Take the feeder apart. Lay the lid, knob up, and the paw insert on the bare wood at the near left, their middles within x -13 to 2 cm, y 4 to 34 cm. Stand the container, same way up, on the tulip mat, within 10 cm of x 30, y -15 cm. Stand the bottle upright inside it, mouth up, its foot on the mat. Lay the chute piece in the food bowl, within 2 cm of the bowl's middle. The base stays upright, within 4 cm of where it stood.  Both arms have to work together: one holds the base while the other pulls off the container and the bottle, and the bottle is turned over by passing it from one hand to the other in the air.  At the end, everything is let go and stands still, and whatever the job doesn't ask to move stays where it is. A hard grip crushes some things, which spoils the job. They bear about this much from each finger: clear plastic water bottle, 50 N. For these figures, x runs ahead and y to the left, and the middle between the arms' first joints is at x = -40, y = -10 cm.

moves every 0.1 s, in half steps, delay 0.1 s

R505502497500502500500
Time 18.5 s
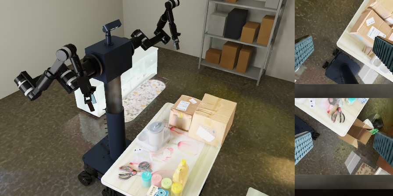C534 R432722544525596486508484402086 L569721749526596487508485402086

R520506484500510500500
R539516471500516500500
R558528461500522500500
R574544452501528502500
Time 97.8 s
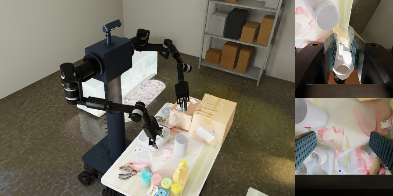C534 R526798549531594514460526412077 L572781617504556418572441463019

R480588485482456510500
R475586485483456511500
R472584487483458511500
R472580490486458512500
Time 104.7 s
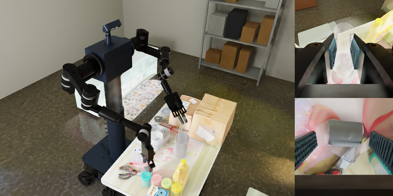C534 R507844543501600501547500412077 L570783585544562435417501445019

L500528500
L500528500
L500528500
L500522500
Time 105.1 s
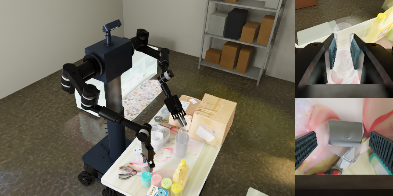C534 R507844543501600501547500412077 L570789585544562435417501445019

L500516500
L500514500
L500512500
L500510500
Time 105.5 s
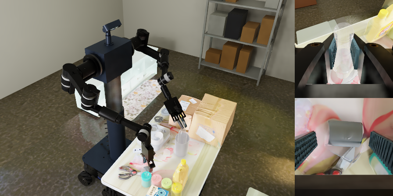C534 R507844543501600501547500412077 L570792585544562435417501445019

L500506500500498500531
L500500500500498500531
L499500498500500500523
L500500500500500500506
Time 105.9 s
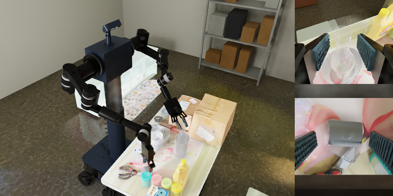C534 R507844543501600501547500412077 L570793585544562435417500444046

hold
hold
hold
L496492508500500500536
L492482513500500500536
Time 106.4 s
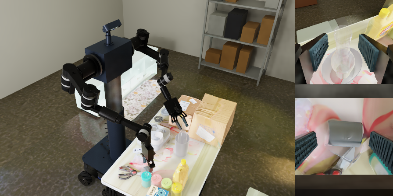C534 R507844543501600501547500412077 L569793585544562435417500444053

L491480516500500500526
L491478516500500500508
L491478516
L491480516
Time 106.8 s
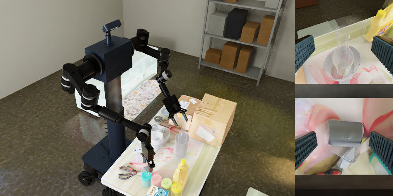C534 R507844543501600501547500412077 L567789588544562435417501444083

L491480516
L492480513
L496490508
hold
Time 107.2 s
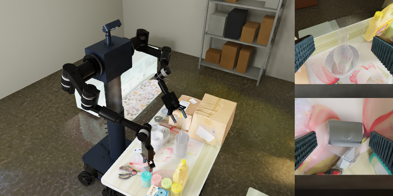C534 R507844543501600501547500412077 L565785591544562435417501444083

hold
hold
R501508494498502501500
R500518490496502501500
R500524493
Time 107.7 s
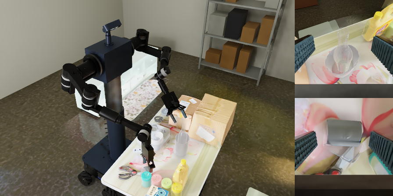C534 R507846542501600500547500411077 L565785591544562435417501444083

R499526498
R498522501
R501512502500500500495
R501502502500500500495
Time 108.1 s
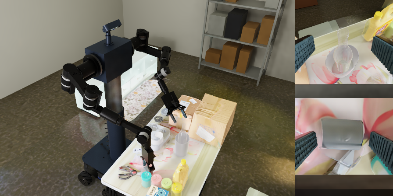C534 R507850541501600499546499411077 L565785591544562435417501444083

R500500500500500500495
R499500498500500500492
R500500500500500500492
R500500500500500500492
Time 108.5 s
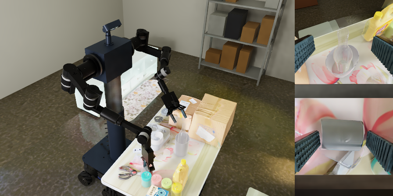C534 R507851541501600499546499411066 L565785591544562435417501444083

R500500500500500500492
R500500500500500500492
R500500500500500500492
R500500500500500500492
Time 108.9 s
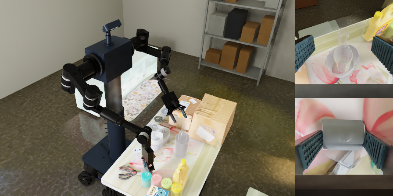C534 R507851541501600499546499411059 L565785591544562435417501444083

R500500500500500500495
R500500500500500500506
R500488500
R498476501
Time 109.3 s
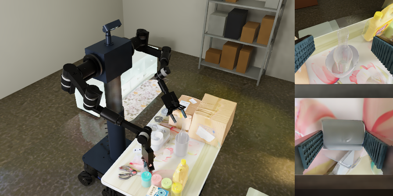C534 R507850542501600499547499412059 L565785591544562435417501444083

R499472498
R502472499
R502484499
R492488503
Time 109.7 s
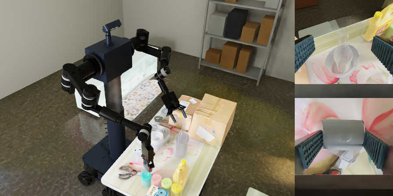C534 R507845542501600499547499412059 L565785591544562435417501444083

R482484510
R481482508
R483484507
R491492504
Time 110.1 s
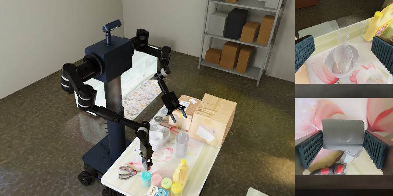C534 R504842544501600499547499412059 L565785591544562435417501444083

hold
hold
hold
R499500503
R500500507500504500500
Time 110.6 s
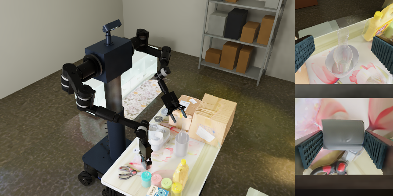C534 R503841544500600499547499412059 L565785591544562435417501444083

R501498516500508500500
R502498525498510501500
R502498532498512501500
R501498538500516500500
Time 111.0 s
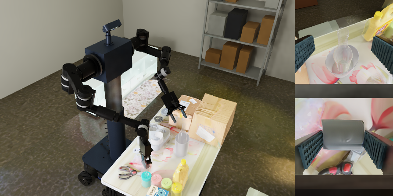C534 R503841548500600498540498408059 L565785591544562435417501444083

R500498543500518500500
R499496549500520500500
R500494553499522498500
R498494554499522498500
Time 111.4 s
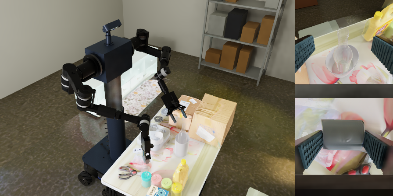C534 R504840558500600498525498403059 L565785591544562435417501444083

R496494558499524498500
R495492561498526497500
R495490561498524497500
R493490561498526497500
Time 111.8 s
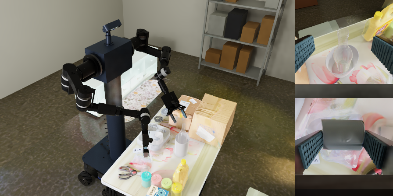C534 R503838571501600496505496400059 L565785591544562435417501444083

R491490562499526496500
R490488560499526496500
R490486557499526496500
R490486557501524494500
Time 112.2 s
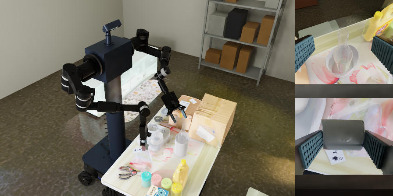C534 R501836583503600495482496402059 L565785591544562435417501444083

R488488554500524493500
R488488549500522493500
R488486547501520494500
R489488541502518496500
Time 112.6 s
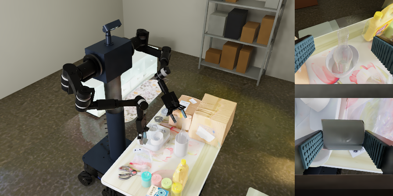C534 R499833595507600494464497407059 L565785591544562435417501444083

R490490536502516496500
R491490530499514496500
R492492524499510496500
R495494518501506497500
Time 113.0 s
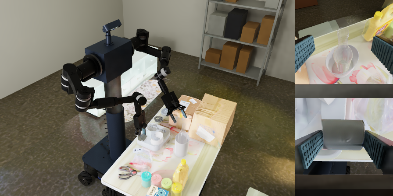C534 R497830602510599494453499412059 L565785591544562435417501444083

R497496509
hold
hold
hold
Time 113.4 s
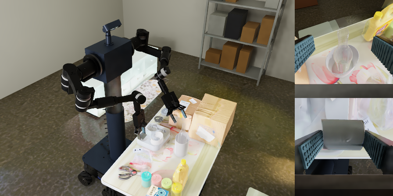C534 R496830604510599494451500413059 L565785591544562435417501444083

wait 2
R504506509
R509512520
R510514525
R509514523
R509514523
